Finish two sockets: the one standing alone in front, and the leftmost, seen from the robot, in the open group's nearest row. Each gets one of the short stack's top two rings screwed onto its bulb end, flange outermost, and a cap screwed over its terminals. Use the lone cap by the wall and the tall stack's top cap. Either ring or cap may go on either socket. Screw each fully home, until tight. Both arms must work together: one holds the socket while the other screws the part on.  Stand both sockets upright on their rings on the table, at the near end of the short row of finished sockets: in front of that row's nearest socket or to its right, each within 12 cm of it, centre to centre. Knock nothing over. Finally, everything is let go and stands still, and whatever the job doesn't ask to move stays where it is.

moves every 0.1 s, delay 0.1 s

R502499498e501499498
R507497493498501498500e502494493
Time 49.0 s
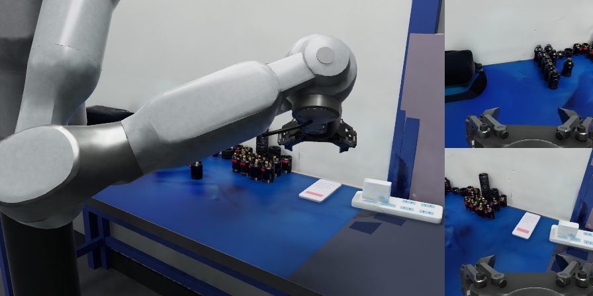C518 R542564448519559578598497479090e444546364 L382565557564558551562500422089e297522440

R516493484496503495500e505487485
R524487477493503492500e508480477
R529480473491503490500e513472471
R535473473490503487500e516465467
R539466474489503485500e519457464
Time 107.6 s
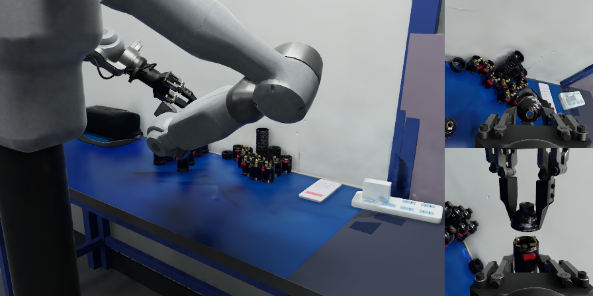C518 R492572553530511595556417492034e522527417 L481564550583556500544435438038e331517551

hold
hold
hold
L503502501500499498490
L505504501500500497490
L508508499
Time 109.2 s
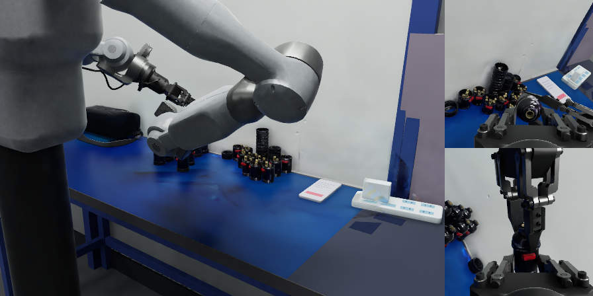C518 R493572553530511595555417492034e522527417 L488568550585553498512476404038e338514555

L500500500545530502490
L501500500545530501490e508481509
L501500500545530501490e508483508
L501500500525517501490
L500500500507504501490
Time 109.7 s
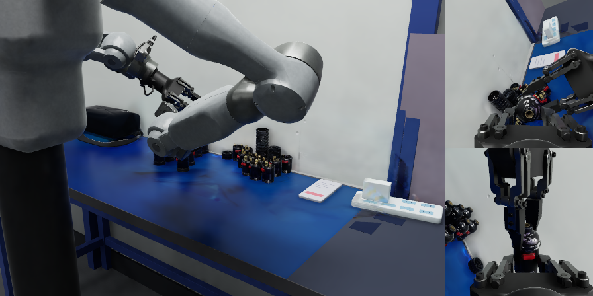C518 R493572553530511595555417492034e522527417 L488568550583556496463549421039e341504560

hold
hold
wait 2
L501500499521514500490
L500500500542529501490
L500500499528520501490
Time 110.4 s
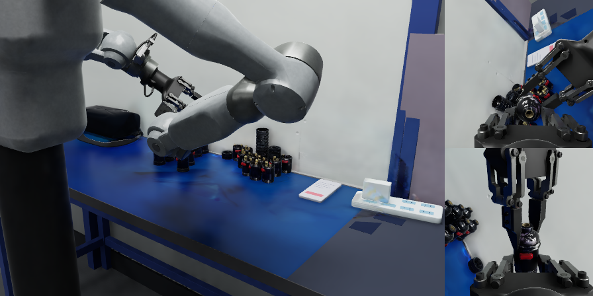C518 R493572553530511595555417492035e522527417 L488568551582557498452566442039e343501561

L500501498507505501490e501499501
L500501497e499505499
L500500497
L500500497
L500500498
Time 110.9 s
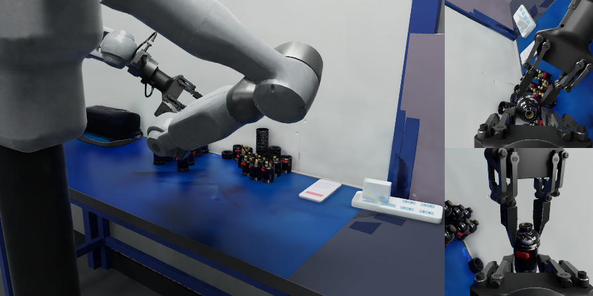C518 R493572553530511595555417492034e522527417 L488568551581558498446574459039e344498563

L500500498
L500500498
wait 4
L500500499501501500514
L500500500502502500510
L500500500503502500507
R503501499 L499501506504501500500
R503501499 L495496505502500500500
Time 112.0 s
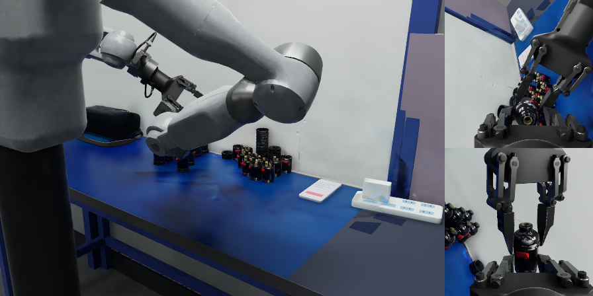C518 R491572553529511595556417492034e522527417 L488569549581558497445575462047e343497562

R503501499 L490492504499499500500
R503500499502500507490 L480487512491489499500
R504500499504500515490 L473485519483481499500
R507499499507499529490 L483501536477474502500
R508498499509498541490 L498516552473469505500
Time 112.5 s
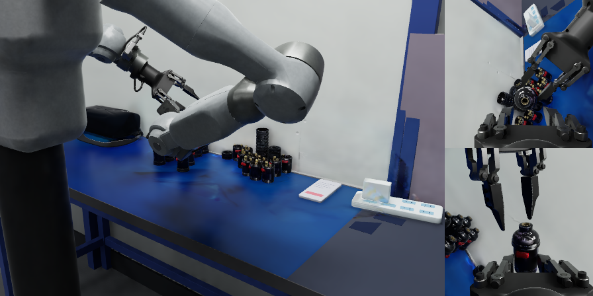C518 R492572553526511596569429489034e522527415 L480565554581559501454565439047e337498561

R512496498510499544490 L508529562472466507500e522529499
R512496498510499544490 L512535563473465507500e531533498
R511498498510498544490 L515540555473465505500
R513499498511498544490 L517542551475464504500
R513499498510499544490 L518545543480470504500
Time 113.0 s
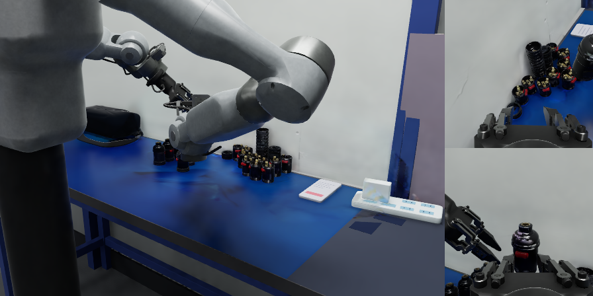C518 R494570553513507599599506487034e523525406 L486580578569571513499519402047e349511559

R512500498508499543490 L519545536484476503500e544518495
R510497499506497544490 L518545528491486502500e541508497
R511498499504495544490e490508478 L518544523499495502500
R513496499503494546490e489509477 L512534516
R516497498502495547490 L507524512
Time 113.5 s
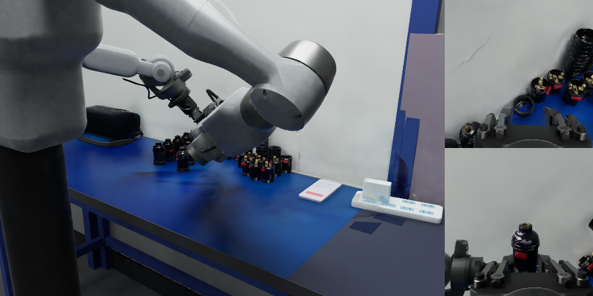C518 R497569553501502600562578498034e520526400 L498601588564576515524499403047e368520556

R513497498501495546490 L501513510
R513496499501495545490 L498506507e505490505
R512496499502495545490 L496502506e502486507
R513497500502495545490 L496500508
R510499500501496533490 L496500508
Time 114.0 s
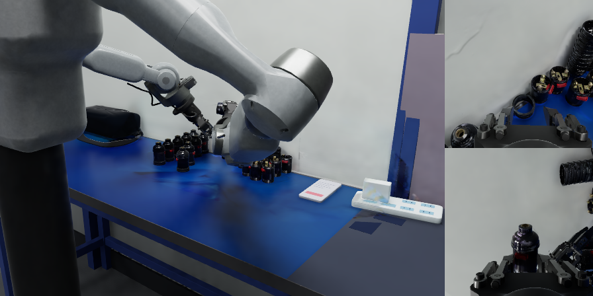C518 R500567553490495599481598503034e517529395 L500605589563576516525499403047e374518556

R508500500501498522490e487515497 L497500506
R504501500500499511490e489513496 L497500504e501492504
R503502500500501504490 L498500503e502492504
L499499504
hold
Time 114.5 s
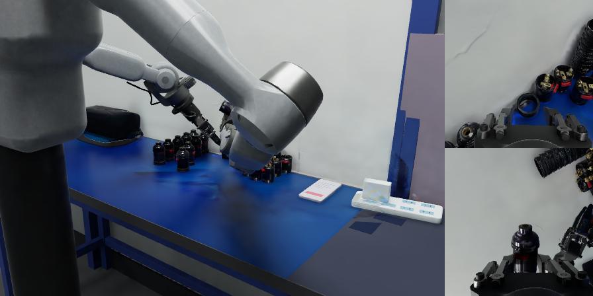C518 R502566553489491599455589504034e514533395 L499605591563576517525500403047e374517557

hold
hold
hold
hold
L503504501
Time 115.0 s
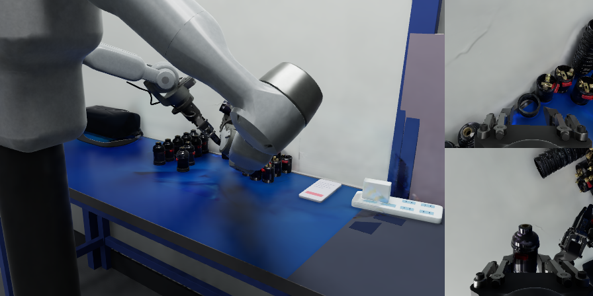C518 R503566553489490599455589504034e514533395 L499605591563576517525500403047e374517557

L506507501
L510512500
L512516500
L510516501e521499496
L508514502e519498497
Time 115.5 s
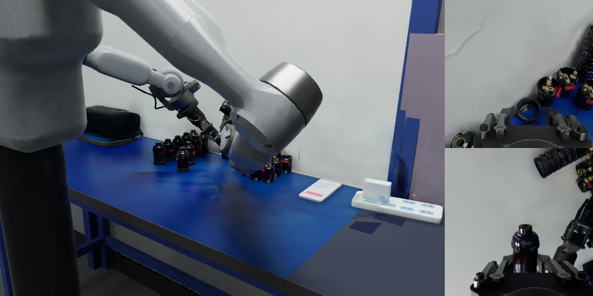C518 R503566553489490599455589504034e514533395 L504610592563576517526500403047e380518555

L505508504
L504505502
L502503501499500500484
L501502499499500500484
L501501499500500500489
